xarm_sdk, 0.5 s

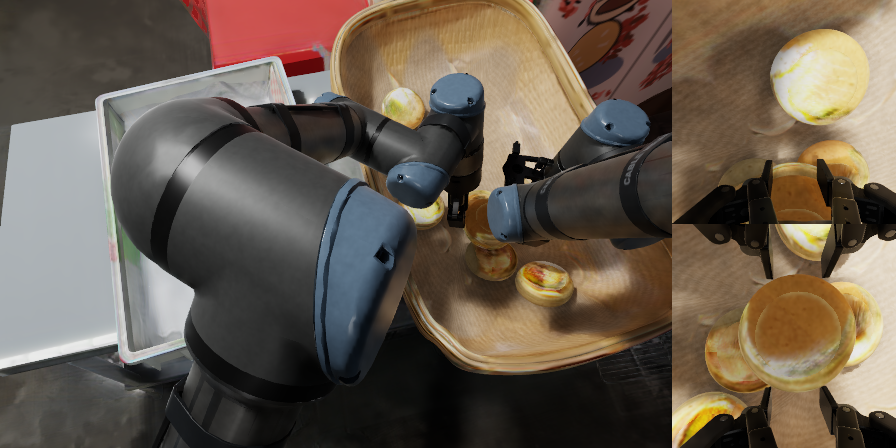R 467 -368 77, -2 8 -100, 96 -26 -4, 48. L 500 -254 82, -10 -22 -97, 96 -27 -3, 45. Camera 72 -11 894, 45 0 -89, -2 -100 -1
right.set_servo_cartesian([466.9, -368.3, 76.9, -177.7, -4.4, 74.7])
right.set_gripper_position(463)
left.set_servo_cartesian([500.4, -253.6, 81.5, -178.0, 13.8, 75.1])
left.set_gripper_position(433)

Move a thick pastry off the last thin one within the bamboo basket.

right.set_servo_cartesian([468.1, -365.9, 77.2, -177.8, -4.4, 74.7])
right.set_gripper_position(468)
left.set_servo_cartesian([499.0, -254.4, 79.7, -177.8, 13.8, 75.1])
